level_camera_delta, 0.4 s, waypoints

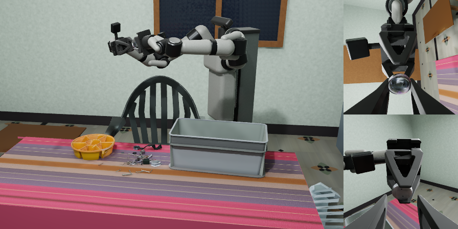R -179 285 1685, 66 -19 -73, -72 14 -68, 37. L -162 279 1661, -65 23 73, 26 96 -7, 25. Camera 829, 0 34 94, 100 0 0

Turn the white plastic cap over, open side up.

R495502506501500501501 L500500500500500500493
